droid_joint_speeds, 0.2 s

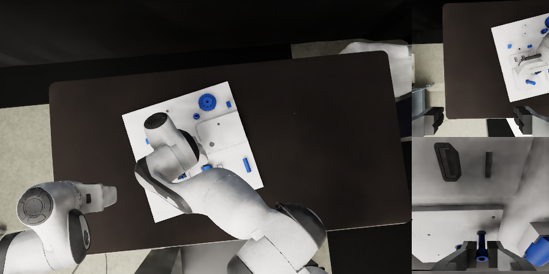R joints 30 43 8 -100 7 111 65, 410 101 41, -54 -15 -83, 22 -98 3, 11. L joints 5 -25 9 -151 6 128 57, 380 350 292, 2 1 -100, -3 -100 -2, 78. Camera 402 23 1285, 10 -1 -99, -10 -99 0

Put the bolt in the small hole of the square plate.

[0.01, 0.04, -0.01, 0.05, 0.00, -0.01, 0.00, 1.00, 0.00, 0.00, 0.00, 0.00, 0.00, 0.00, 0.00, 0.00]
